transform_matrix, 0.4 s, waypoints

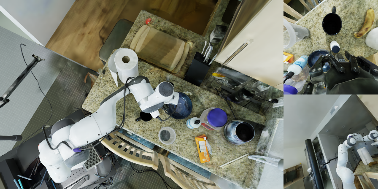R 685 -35 143, 0 2 -100, 0 100 2, 59. Camera 477 -153 1274, 12 18 -98, 84 -54 1
matrix: -1.000 0.002 0.004 0.685 0.002 1.000 0.023 -0.035 -0.004 0.023 -1.000 0.143; gripper: 0.059

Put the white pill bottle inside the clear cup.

matrix: -1.000 -0.004 0.002 0.681 -0.004 1.000 0.000 -0.040 -0.002 0.000 -1.000 0.124; gripper: 0.060
